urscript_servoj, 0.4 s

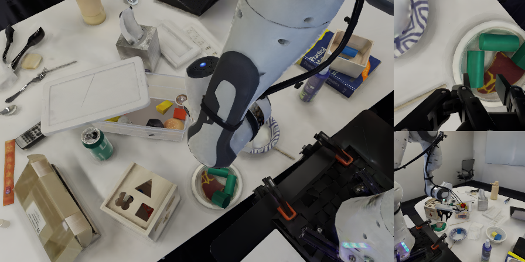R joints 13 33 3 -144 6 165 -29, 356 113 85, -23 -1 -97, -61 78 14, 37. Camera 171 345 830, 35 -29 -89, -64 -77 0
servoj([0.2349, 0.5827, 0.0461, -2.5084, 0.1035, 2.8727, -0.5127])
rq_move(148)

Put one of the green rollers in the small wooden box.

servoj([0.2195, 0.7496, 0.0602, -2.4723, 0.1048, 3.0225, -0.5243])
